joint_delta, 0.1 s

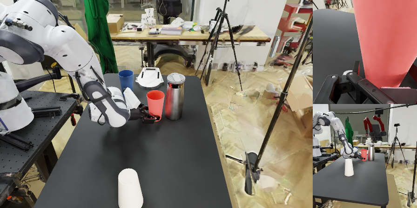R joints -23 56 31 -119 148 133 -17, 619 213 34, 76 55 -34, 58 -81 -2, 84. Camera 744 -618 717, -12 79 -60, 99 15 1

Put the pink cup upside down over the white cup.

R508512494511506502485459
